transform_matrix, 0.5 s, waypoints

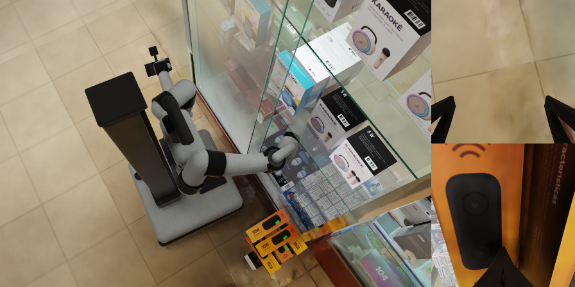R 651 -63 49, 18 1 -98, 98 9 18, 0. L 124 629 -199, 6 57 -82, 99 -10 0, 89. Base. Camera -44 -480 1554, 14 31 -94, 91 -42 0
right matrix: -0.092 0.980 0.177 0.651 0.996 0.092 0.009 -0.063 -0.007 0.177 -0.984 0.049; gripper: 0.000
left matrix: 0.085 0.995 0.057 0.124 0.816 -0.103 0.569 0.629 0.572 -0.002 -0.820 -0.199; gripper: 0.089
base: 0.000 0.000 0.000

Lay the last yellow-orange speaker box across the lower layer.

right matrix: -0.091 0.991 0.096 0.624 0.996 0.091 0.009 -0.064 0.000 0.096 -0.995 0.034
left matrix: 0.087 0.995 0.053 0.124 0.815 -0.101 0.571 0.628 0.573 -0.007 -0.819 -0.199
